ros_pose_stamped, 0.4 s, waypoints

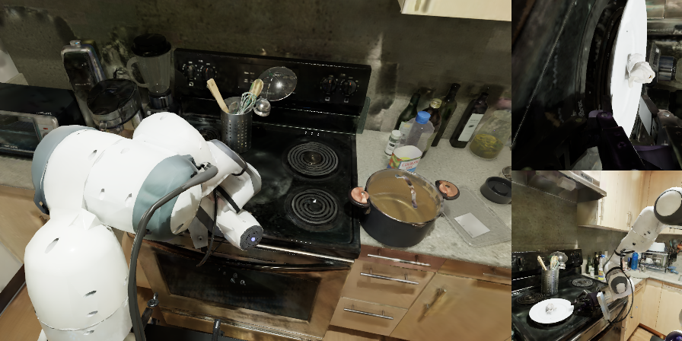R 551 7 89, 70 59 -40, 31 26 92, 32. Camera -139 -258 877, 72 9 -69, 13 -99 1
pose: {position: {x: 0.5515, y: 0.0065, z: 0.0892}, orientation: {x: 0.354, y: 0.759, z: 0.497, w: 0.229}}
gripper: {position: 0.0319}

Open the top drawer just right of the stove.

pose: {position: {x: 0.4947, y: -0.0782, z: 0.1404}, orientation: {x: 0.358, y: 0.756, z: 0.497, w: 0.232}}
gripper: {position: 0.0315}
